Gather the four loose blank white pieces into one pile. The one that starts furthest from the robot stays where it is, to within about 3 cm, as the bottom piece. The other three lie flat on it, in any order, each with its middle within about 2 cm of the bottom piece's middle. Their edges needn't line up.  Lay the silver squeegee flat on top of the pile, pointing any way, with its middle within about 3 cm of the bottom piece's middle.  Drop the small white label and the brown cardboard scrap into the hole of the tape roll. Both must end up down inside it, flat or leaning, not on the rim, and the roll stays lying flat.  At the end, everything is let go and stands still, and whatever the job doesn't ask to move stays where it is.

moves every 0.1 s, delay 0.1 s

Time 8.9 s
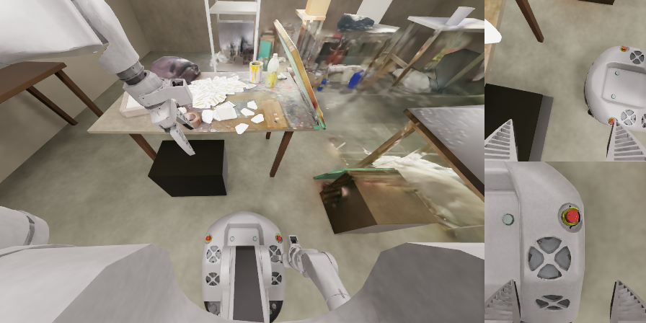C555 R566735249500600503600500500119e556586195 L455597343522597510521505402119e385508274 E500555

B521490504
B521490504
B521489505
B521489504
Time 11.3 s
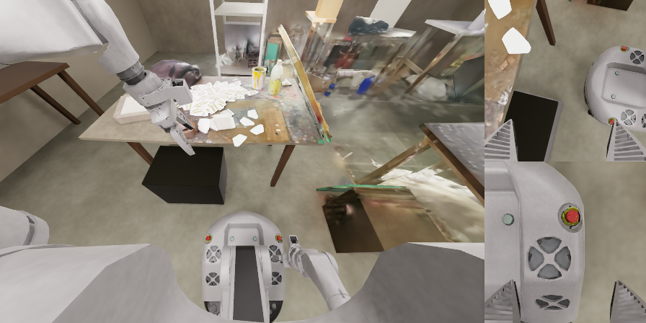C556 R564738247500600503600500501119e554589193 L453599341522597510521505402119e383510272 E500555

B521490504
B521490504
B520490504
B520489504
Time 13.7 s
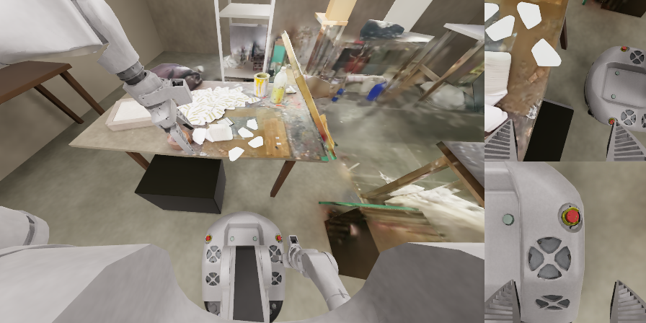C556 R564739247500600503600500500119e553590193 L453600341522597510521505402119e383511272 E500555

B521490505
B521490505
B521489504
B521489504
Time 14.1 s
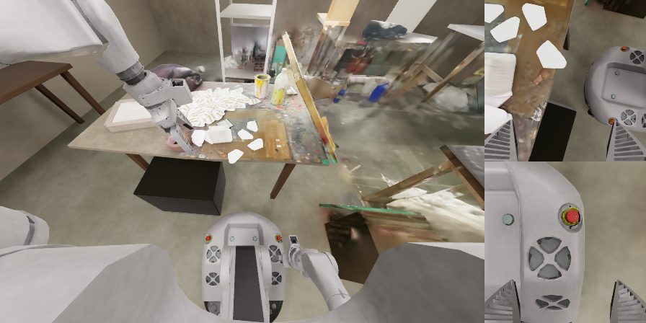C556 R565737247500600503600500500119e554588193 L454599341522597510521505402119e383510272 E500555

B520489504
B520489504
B520490504
B520490504
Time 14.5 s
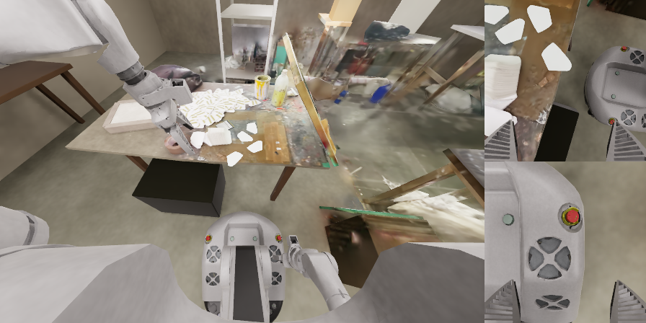C555 R564736248500600503600500500119e553587195 L453597343522597510521505402119e382508274 E500555

B521490504
B521490504
B521489504
B521489504
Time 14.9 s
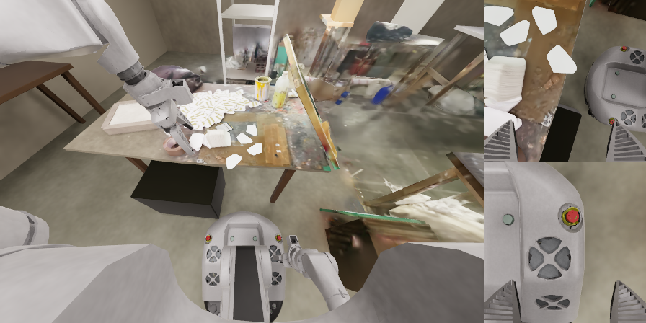C555 R564739248500600503600500499119e552589195 L454600344522597509520505402119e383511276 E500555

B520489504
B520489504
B520489504
B520490504
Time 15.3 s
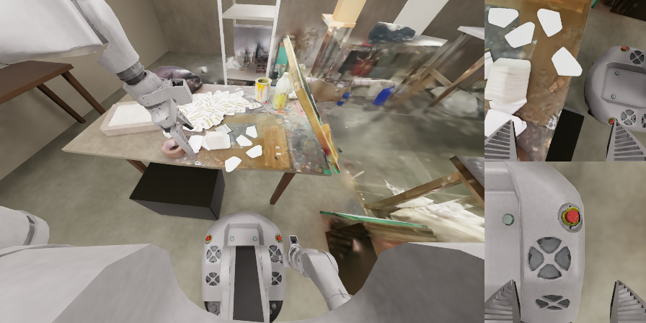C556 R564736248500600503600500500119e553587194 L452598342522597510521505402119e382509272 E500555

B521490504
B521490504
B521489504
B521489504
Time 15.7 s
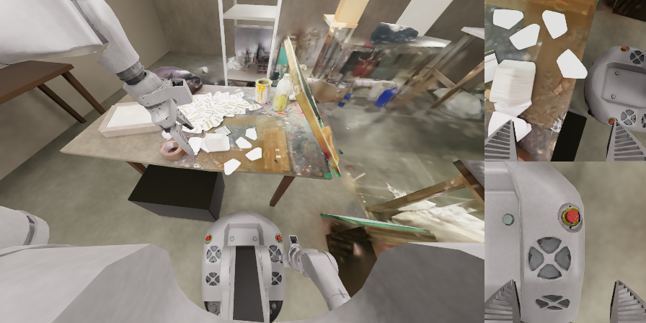C555 R565738249500600503600500501119e555589195 L452599342522597510522505403119e383510272 E500555

B520489504
B520489504
B520490504
B520490504
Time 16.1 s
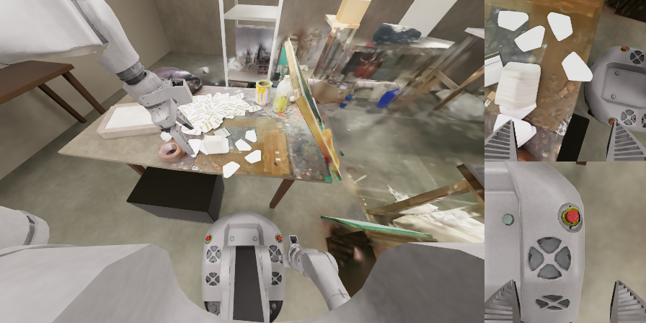C555 R563738249500600503600500500119e553589195 L452600343522597510521505402119e382510274 E500555

B520490505
B521489504
B521489504
B521489504
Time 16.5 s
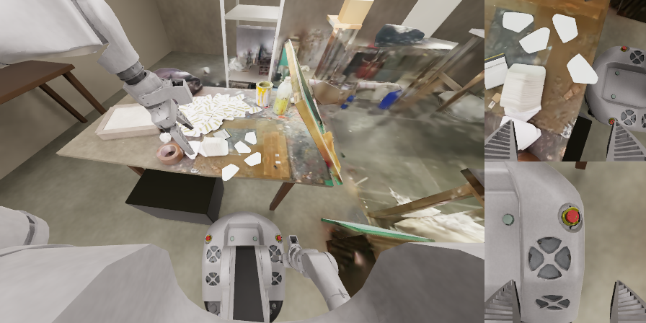C555 R564738249500600503600500501119e554589195 L453599342522597510521505402119e383510273 E500555

B521489504
B520489504
B520489504
B520490504
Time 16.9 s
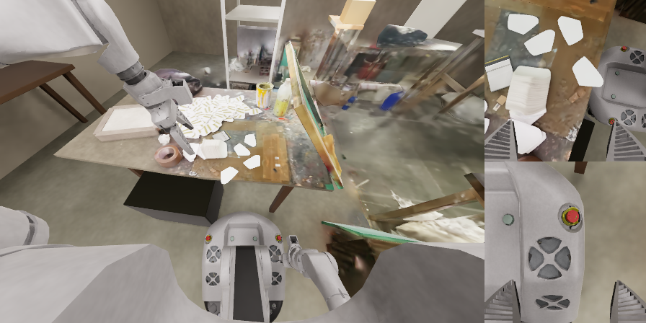C555 R565738249500600503600500500119e554589195 L453599343522597510521505402119e383510274 E500555

B520490504
B520490504
B520489504
B520489505
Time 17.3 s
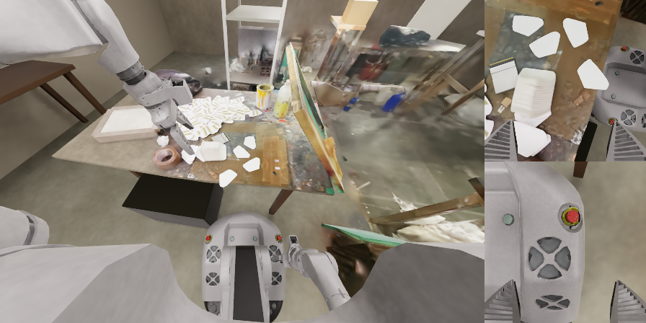C555 R569739252500600503600500500119e559590198 L458600346522597510521505402119e388511277 E500555

B521489504
B521489504
B521489504
B521489504
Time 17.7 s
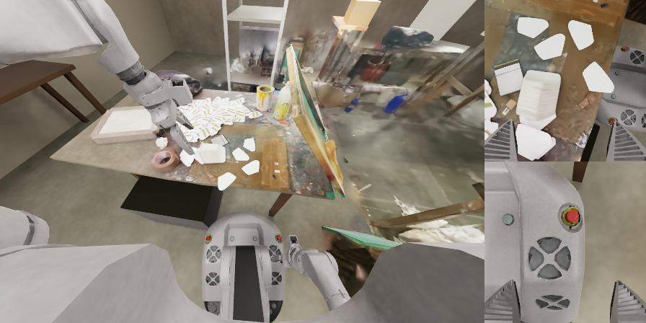C555 R563738250500600503600500501119e553589196 L452599344522597510521505402119e382510275 E500555

B520490504
B520490504
B520490504
B520489504
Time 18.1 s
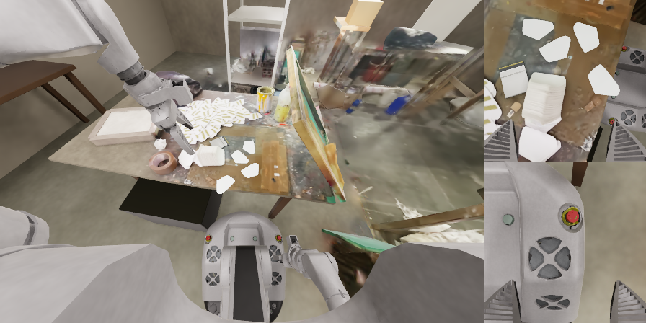C555 R561742248500600503600500499119e550593194 L451604343522597509520505402119e380515274 E500555

B520489504
B520489504
B520489504
B520489504
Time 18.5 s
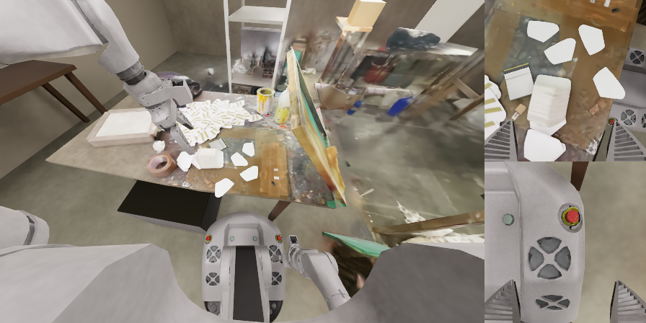C556 R566737248500600503600500500119e555588194 L455599342522597510521505402119e385510273 E500555

B521489504
B516492503
B512494502
B507495501
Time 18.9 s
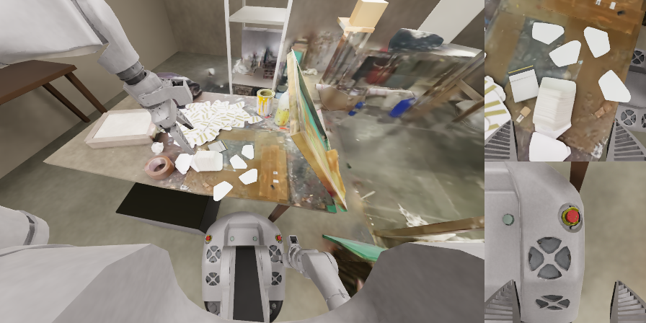C556 R559739245500600503600500500119e548590191 L448601339522597510521505402119e377512270 E500555

B504497501
hold
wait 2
L504502502500501499500e501501504
L516509509500507499500e506503516
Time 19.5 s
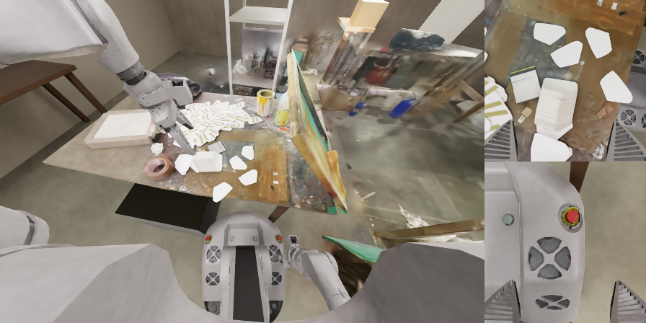C556 R559739244500600503600500500119e547590190 L448601339523597510521505402119e378512272 E500555

L533519515500515500500e514506533
L547528521502522501500e523507547
L558536520502527502500e533508555
L562544518503531504500e543508559
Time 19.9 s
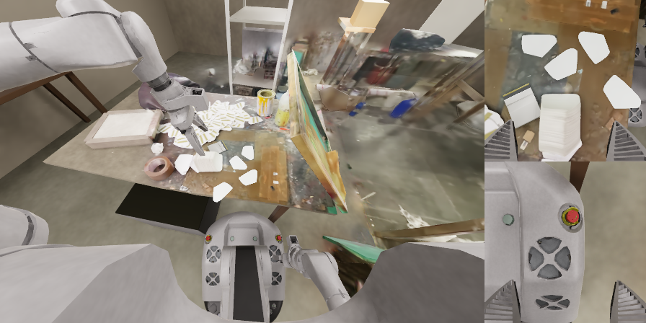C556 R559739244500600503600500500119e547590190 L460611345523597505499505400119e384514284 E500555

L562550512503535506500e552507558
L557553505503536508500e559506552
L548552500504536510500e562505545
L537548497504534510500e560504535
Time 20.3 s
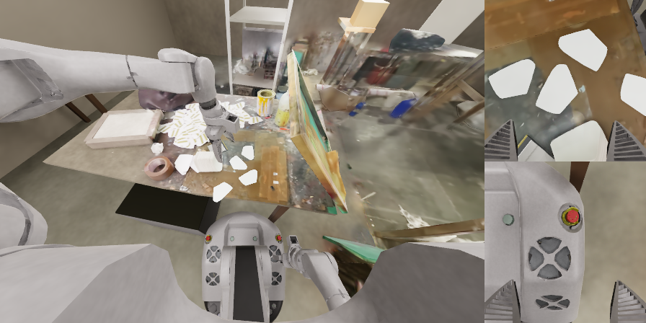C556 R559739244500600503600500500119e547590190 L481632348514599499455505411119e403517304 E500555

L526540497503530509500e554502525
L517530499502523508500e543501517
L510517500502514505500e528501509
L506506500501507502500e512500504
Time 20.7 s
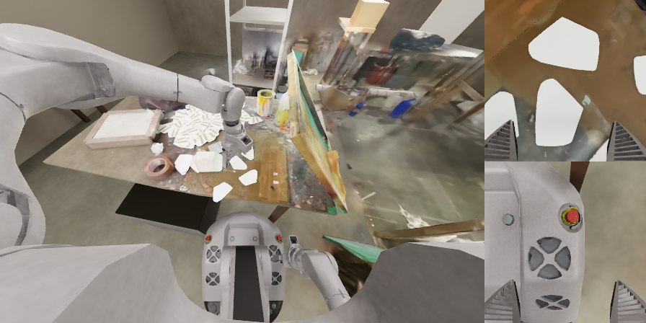C556 R559739244500600503600500500119e547590190 L489647347501600499426500433119e422518314 E500555

L503501501
hold
hold
hold
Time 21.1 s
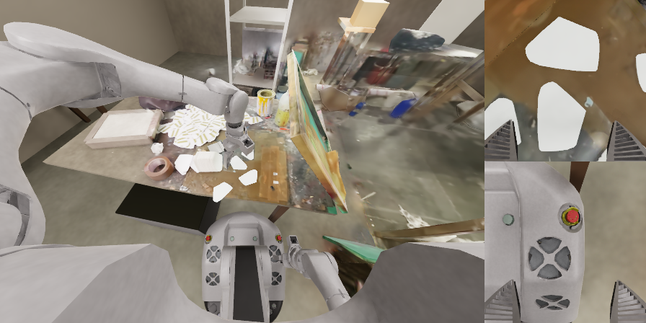C556 R559739244500600503600500500119e547590190 L490648347500600500423500436119e424518315 E500555

L500502500500500500495
L500504500500500500495
L501505499500500500492
L501505499500500500492e509492502
L500505500500500500492e510489502
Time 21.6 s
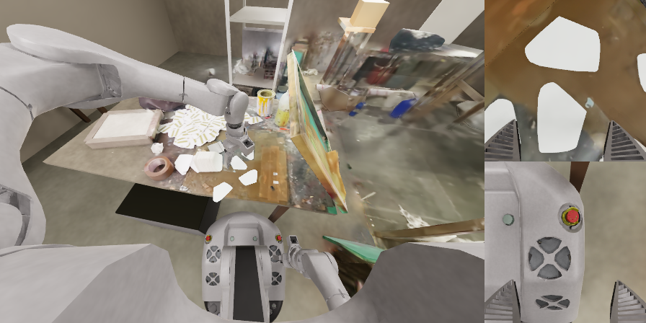C556 R559739244500600503600500500119e547590190 L490650347500600500423500436109e425519315 E500555

L502500503501500500492
L502501501500500500492
L501503499500500500492
L500504499500500500492
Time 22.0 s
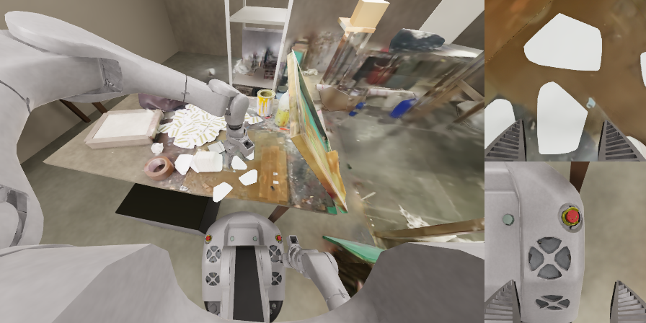C556 R559739244500600503600500500119e547590190 L490650348500600501423500436096e427516315 E500555

L500504498499500500492e506494501
L500504498500500500492e507493501
L502501501501500499492
L502502500500500500493
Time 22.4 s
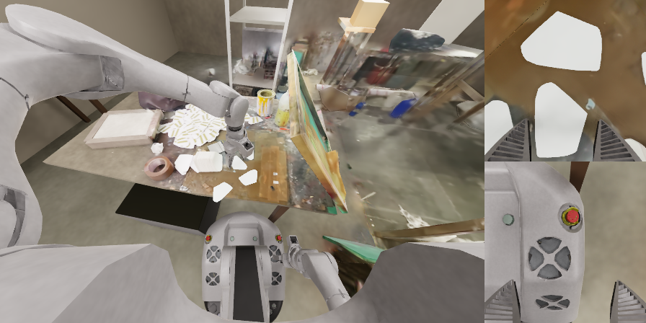C556 R559739244500600503600500500119e547590190 L490652347500600501423500436082e429515315 E500555

L500502499
L500503497
L499504497
L499504497
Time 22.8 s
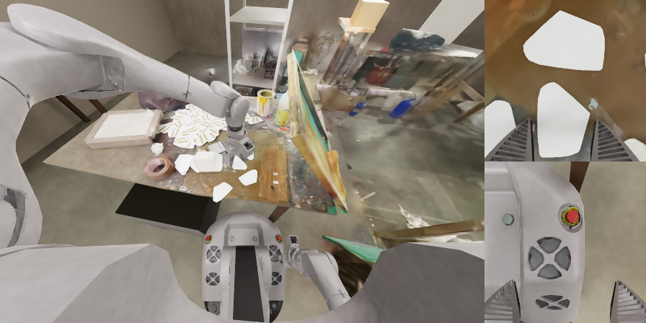C556 R559739244500600503600500500119e547590190 L490652348500600501423500436077e430515316 E500555

L500504498e504496501
L500503498e505495500
hold
hold
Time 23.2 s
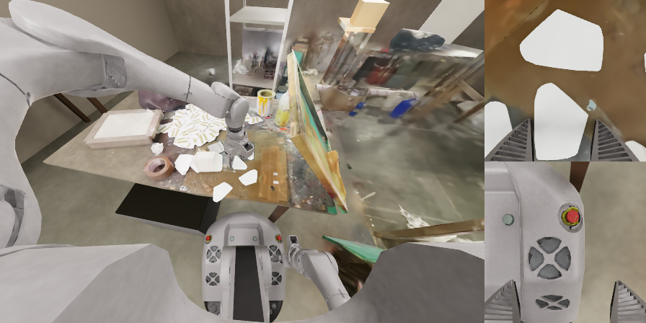C556 R559739244500600503600500500119e547590190 L490653347499600501423500436077e431514316 E500555

hold
hold
hold
hold
L500501499
L500502499
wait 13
L500501499
L500500499
L500500499500500500495
L500500499500500500495
L499500500500500500492
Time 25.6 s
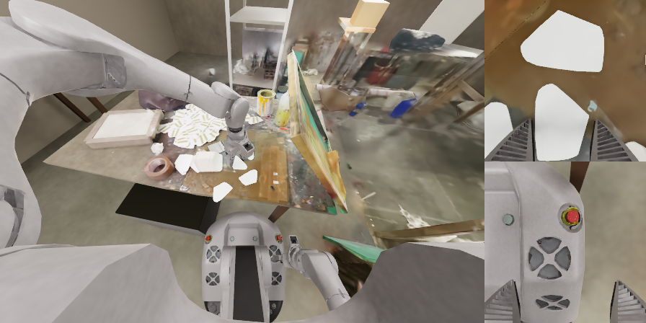C556 R559739244500600503600500500119e547590190 L490653347500600501423500436074e431514316 E500555

L499500500500500500492
L499500500500500500492
L499501500500500500492
L500501500500500500492
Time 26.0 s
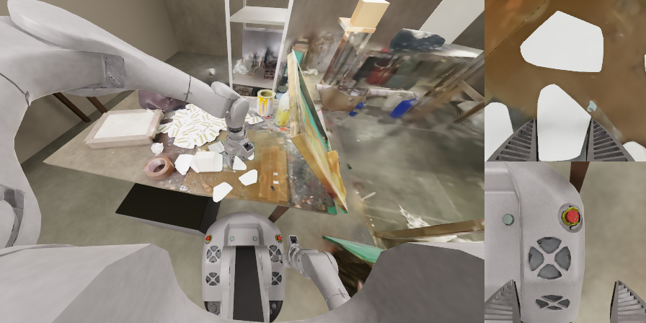C556 R559739244500600503600500500119e547590190 L490653347500600501423500436065e431514316 E500555

L500501500500500500495
L500501500500500500495
L500497500500500500506
L500494500
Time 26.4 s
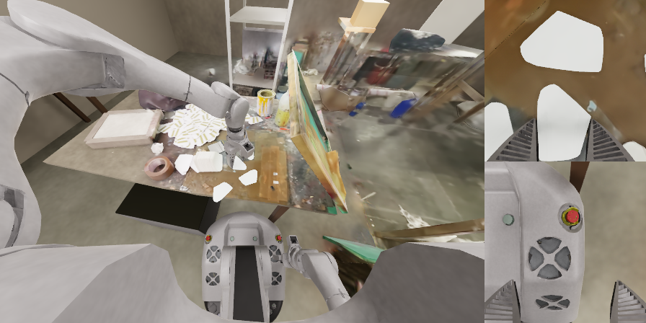C556 R559739244500600503600500500119e547590190 L490653347500600501423500436065e431514316 E500555

L499489501
L499485501
L500488502
L501494502
